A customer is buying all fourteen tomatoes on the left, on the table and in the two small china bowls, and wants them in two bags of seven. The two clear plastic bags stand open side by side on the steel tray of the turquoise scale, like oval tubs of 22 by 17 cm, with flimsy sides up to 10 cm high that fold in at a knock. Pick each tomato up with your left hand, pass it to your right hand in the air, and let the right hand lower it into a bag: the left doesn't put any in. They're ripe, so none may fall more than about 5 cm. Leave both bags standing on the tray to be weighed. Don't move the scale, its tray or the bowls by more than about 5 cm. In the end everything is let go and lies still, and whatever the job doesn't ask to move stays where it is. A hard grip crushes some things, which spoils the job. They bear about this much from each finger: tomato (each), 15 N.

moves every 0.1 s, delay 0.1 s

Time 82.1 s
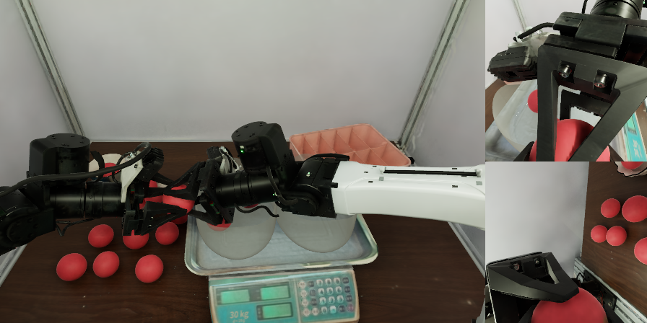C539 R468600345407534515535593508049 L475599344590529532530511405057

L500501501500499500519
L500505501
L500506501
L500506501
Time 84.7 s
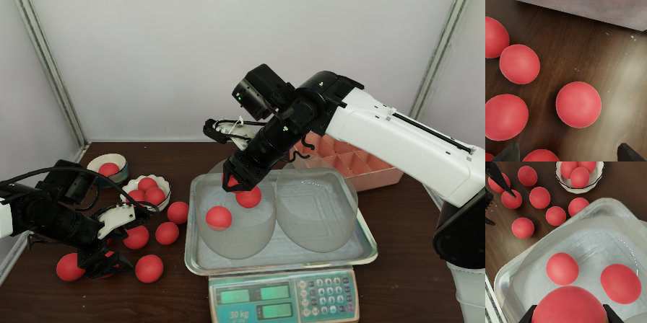C539 R494604361449584518548511587049 L440641344547586523538504408080

R506500506 L500504494496500501500
R503500503 L500501498
hold
L501498502
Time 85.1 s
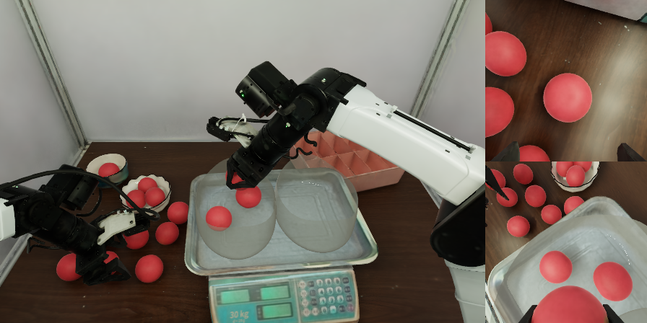C539 R495604363450585518548510587049 L439643341545587518538500407080

L501497502
L501497502
L501498502
L501498502
L501498502
L501498502
L501498502
L501498502
L501498502
L501498502
L501498502
L501498502
L501498502
L500498502
L500498502
R500508500498500498500 L505504504
R501516499496500495500 L509510505
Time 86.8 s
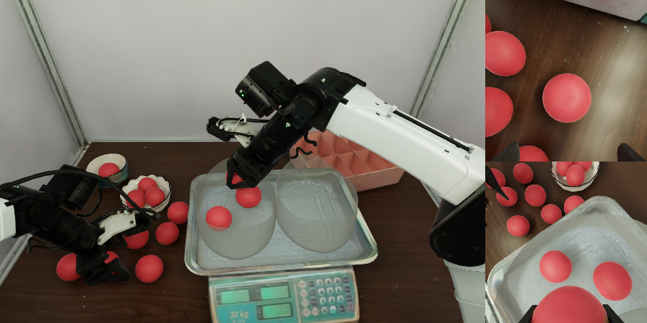C539 R496604362450585518548510587049 L439643341545587518538499408080

R502533497492500488500 L514519506
R505547494488500483500 L515529506
R508552491487500480500 L513535505
R513553488487500480500 L511536505
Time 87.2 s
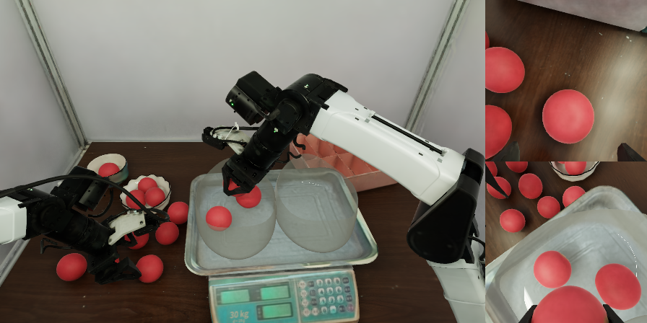C539 R494613364457589513549511586049 L444646343547586519536500407080

R515541486489500483500 L509531506
R514530486491500486500 L508527505
R511518487494500490500 L506523504
R508513489496500493500 L504521502
